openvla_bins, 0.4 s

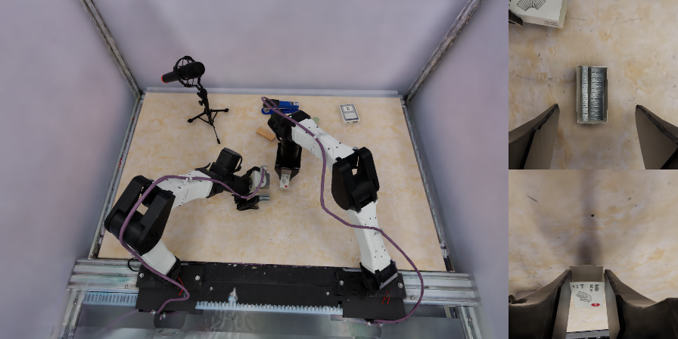R 113 21 980, 3 49 87, 98 15 -12, 31. L 9 93 942, 79 29 54, 0 88 -47, 70. Camera 913, -1 -46 -89

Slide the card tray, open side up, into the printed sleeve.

127 130 126 128 150 167 76 128 129 131 128 128 128 200
